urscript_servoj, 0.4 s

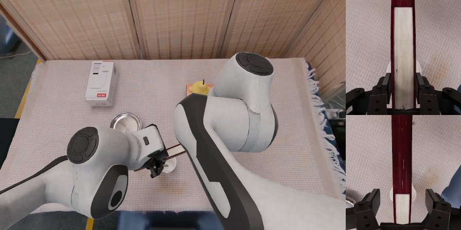R joints 25 -10 -14 -134 11 120 22, 447 -122 257, -11 20 -97, -88 -47 0, 55. L joints -39 -17 7 -157 -24 157 6, 383 0 205, 17 -33 -93, -88 -47 0, 27. Camera 238 -72 873, 41 6 -91, 9 -100 -2
servoj([0.4429, -0.1724, -0.2523, -2.3360, 0.1987, 2.0925, 0.3895]) # right
rq_move(90) # right
servoj([-0.6780, -0.2956, 0.1307, -2.7386, -0.4120, 2.7467, 0.1095]) # left
rq_move(173) # left

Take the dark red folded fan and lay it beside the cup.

servoj([0.4577, -0.1159, -0.2478, -2.4020, 0.2362, 2.2139, 0.3645]) # right
servoj([-0.6780, -0.2983, 0.1307, -2.7389, -0.4120, 2.7467, 0.1095]) # left
rq_move(255) # left
